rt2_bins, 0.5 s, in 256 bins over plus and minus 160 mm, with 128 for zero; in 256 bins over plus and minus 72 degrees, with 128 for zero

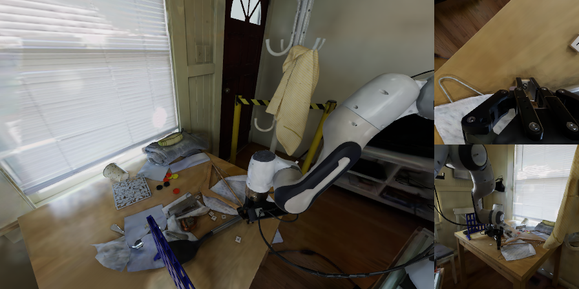R 464 351 15, 0 0 -100, 28 96 0, 17. Camera 171 703 659, 73 -44 -52, -50 -87 3

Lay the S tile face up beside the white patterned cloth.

0 118 136 163 127 128 137 255
